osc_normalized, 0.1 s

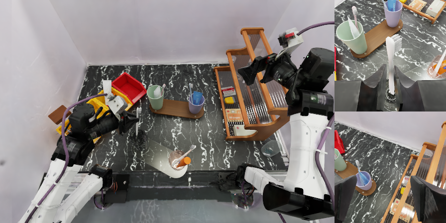R 324 -280 407, 89 42 -18, 43 -90 0, 90. L 194 142 270, 56 -78 -27, -81 -59 2, 7. Camera -123 11 849, 51 2 -86, 0 -100 -2

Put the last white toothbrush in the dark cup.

[0.000, 0.000, 0.000, 0.000, 0.000, 0.000, -1.00, 0.002, -0.001, -0.126, 0.001, 0.009, 0.002, 1.00]
